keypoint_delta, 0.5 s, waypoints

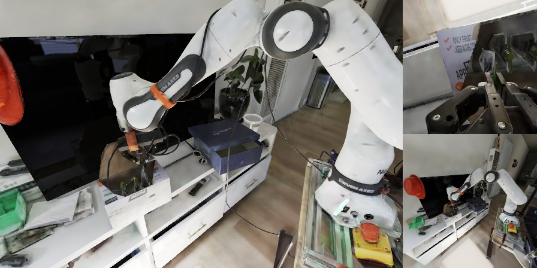R -218 503 561, 1 100 -1, -91 1 -41, 11. Camera 682, 2 53 85, 100 -3 0

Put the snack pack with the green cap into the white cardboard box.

R495540500490499496509499506
